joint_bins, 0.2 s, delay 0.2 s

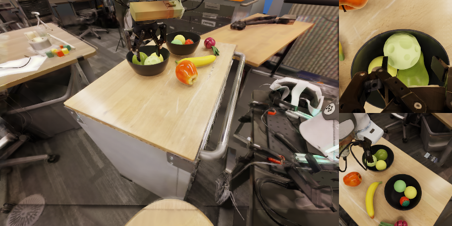R joints 15 22 -14 -104 6 126 35, 644 34 72, 1 -1 -100, 59 80 0, 72. Camera 370 446 305, 29 -61 -74, -91 -41 -2

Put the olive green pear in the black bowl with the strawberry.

122 136 131 142 129 121 101 209
